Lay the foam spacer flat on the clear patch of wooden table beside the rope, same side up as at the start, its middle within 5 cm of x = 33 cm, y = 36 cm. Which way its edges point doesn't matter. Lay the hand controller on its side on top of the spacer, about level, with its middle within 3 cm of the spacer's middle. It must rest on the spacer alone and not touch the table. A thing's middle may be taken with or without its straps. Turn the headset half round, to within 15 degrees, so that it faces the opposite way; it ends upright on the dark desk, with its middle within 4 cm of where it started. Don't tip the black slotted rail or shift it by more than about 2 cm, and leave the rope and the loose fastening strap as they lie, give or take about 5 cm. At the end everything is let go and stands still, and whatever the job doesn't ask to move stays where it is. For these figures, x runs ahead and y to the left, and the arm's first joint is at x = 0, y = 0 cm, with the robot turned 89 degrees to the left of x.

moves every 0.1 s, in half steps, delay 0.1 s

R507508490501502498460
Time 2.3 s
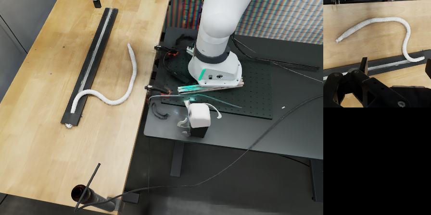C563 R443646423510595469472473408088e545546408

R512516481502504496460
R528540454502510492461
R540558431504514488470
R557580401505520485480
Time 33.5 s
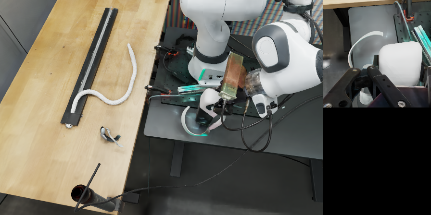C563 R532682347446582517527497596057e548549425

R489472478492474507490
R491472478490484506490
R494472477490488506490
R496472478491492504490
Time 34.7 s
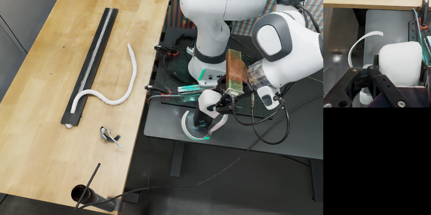C563 R531678344442581505513503599057e547552435

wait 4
R503502499
R503504499
R503508499
R503512499
R503516499
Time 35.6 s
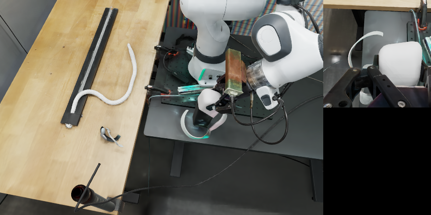C563 R530678345441581506513503599057e547552435

R504520497
R503522495
R504524493
R505522491
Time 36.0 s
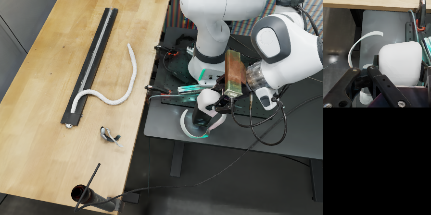C563 R530679346441580507512501599057e547551433

R505520491e501490467
R504516493e500492473
R505512491
R506510492
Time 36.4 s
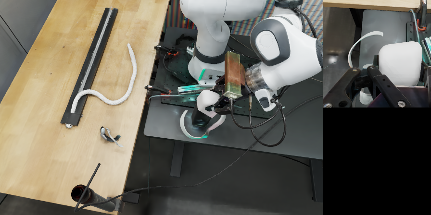C563 R530681346440580507512500599057e547550430

R506510492497504496490
R506508492496504495490
R506508492
R505506494
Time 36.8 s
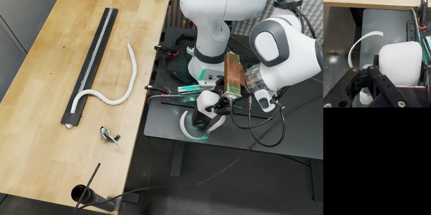C563 R530682345441580507513501599057e547550429

R502502496
hold
hold
hold
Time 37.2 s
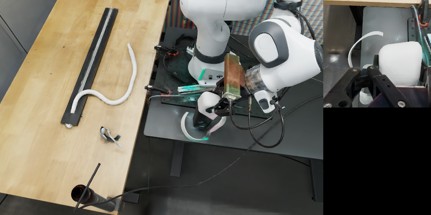C563 R531682344442581507514502599057e547550428

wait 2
R497498501502500501532
R497498501502500501532
R497498501502500501532
R497502505502500501524
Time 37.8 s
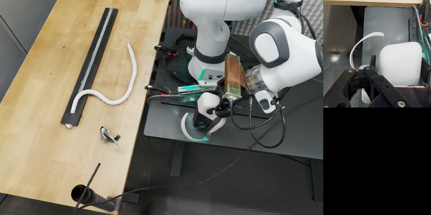C563 R531682344442581506513502599065e547550428

R495504509502500501515
R497504510502500501506
R498504508
R498504508
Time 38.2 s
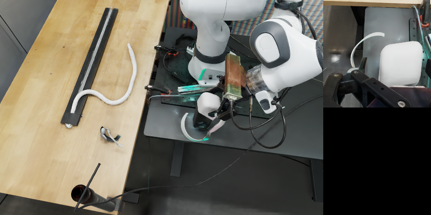C563 R531682344442581506513502599089e547550428

R499504506
R500504504
R501502503
hold
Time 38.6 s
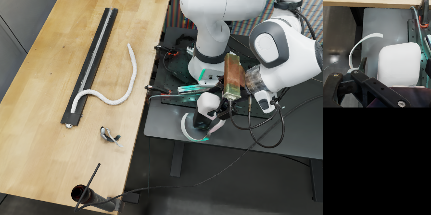C563 R530682344441581507514502599089e546550428

hold
R507494499
R512488499
R526466498
R538444497
R548420493
R553404493
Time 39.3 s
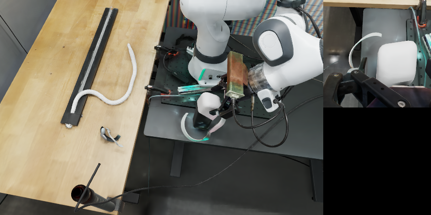C563 R532679344441580507514502599089e546550431

R545414496
R535428498
R522456500
R514476503
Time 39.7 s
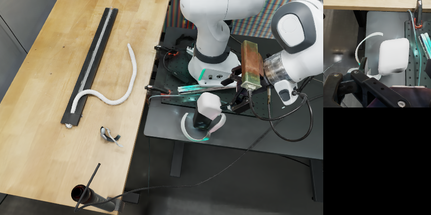C563 R538668343440580505513503599089e543553438

R512488504
R511492505
R511494505
R510494503
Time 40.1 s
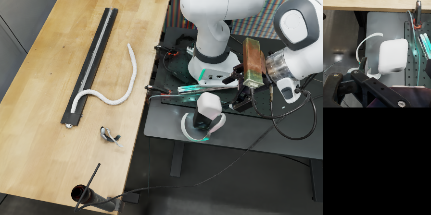C563 R538666343440580505513503599089e543553439

R508494502
R504496500
hold
hold
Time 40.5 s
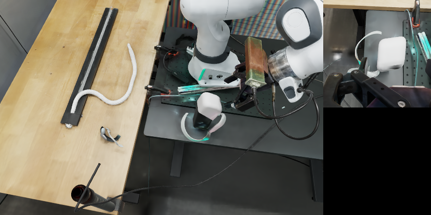C563 R539665344441581506513502599089e543553439

hold
hold
hold
hold
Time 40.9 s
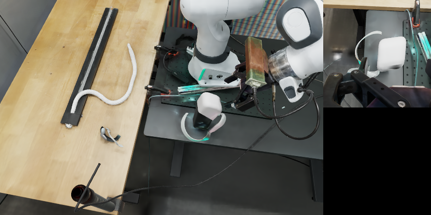C563 R539665343441581506513502599089e543554440

hold
hold
hold
hold
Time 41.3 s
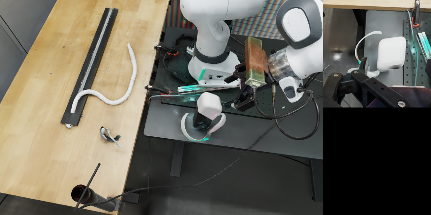C563 R539665343441581506513502599089e543553440

hold
hold
hold
hold
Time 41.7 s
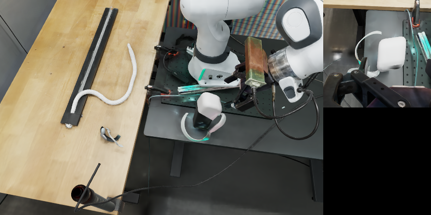C563 R539665343441581506513502599089e543553439

done
